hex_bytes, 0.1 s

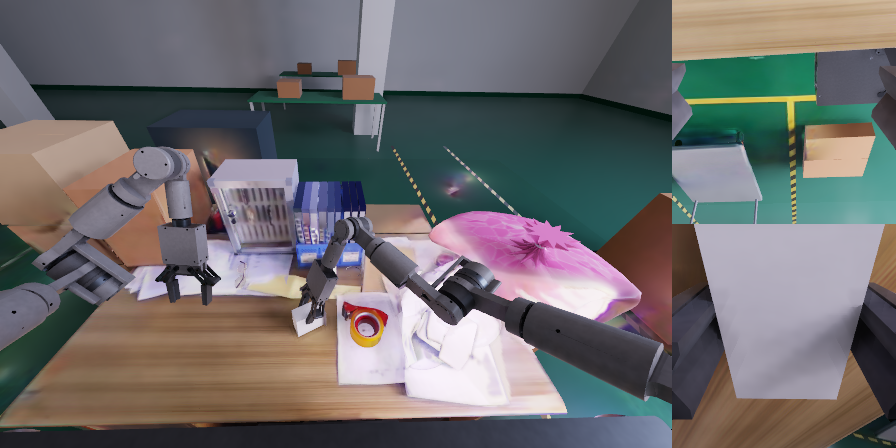R -88 723 402, -34 92 -18, 47 0 -88, 48. L -365 538 329, -4 91 -42, 100 1 -7, 73. Base. Camera 812, 1 64 77, 100 -2 0

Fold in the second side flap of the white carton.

8037FD8068087FE802635800800800800800800008800800800
